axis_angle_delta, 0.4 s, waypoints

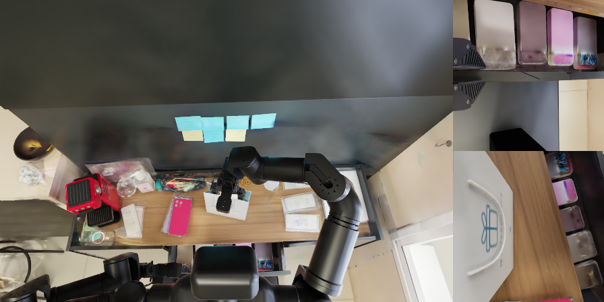R 381 -14 161, -5 1 -100, 24 97 0, 87. L 93 164 6, 2 -50 -87, -100 0 -2, 16. Camera 39 -24 1255, 46 1 -89, -1 -100 -2

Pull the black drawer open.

right position: 0.0 0.1 2.5; rotation: -0.18 -0.98 0.06 1.8; gripper: 8.8
left position: -2.9 0.0 -0.1; rotation: -0.03 1.00 -0.07 0.9; gripper: 0.3
